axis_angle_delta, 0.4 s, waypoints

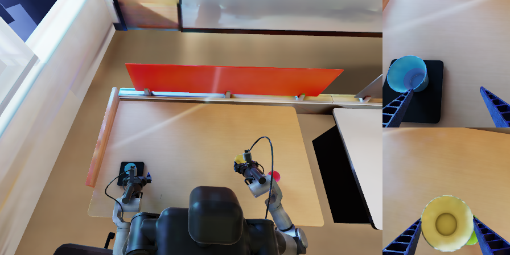R 397 -256 211, 70 16 -70, 24 -97 1, 76. L 311 380 137, 75 6 -66, 9 -100 0, 103. Camera 48 41 1337, 45 2 -89, 4 -100 0

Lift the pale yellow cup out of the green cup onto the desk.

right position: -0.5 10.8 -4.4; rotation: 0.14 -0.08 0.99 4.6; gripper: 3.5
left position: -1.6 7.5 -0.6; rotation: -0.03 0.40 0.91 7.5
